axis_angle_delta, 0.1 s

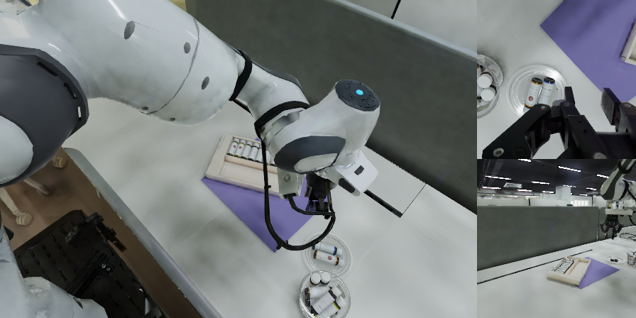R 554 -195 187, 1 5 -100, 73 68 4, 30. Camera 171 -336 833, 43 43 -79, 71 -71 0

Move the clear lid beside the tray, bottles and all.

position: 4.0 -4.3 -2.7; rotation: -0.19 0.08 -0.98 8.7; gripper: 3.0
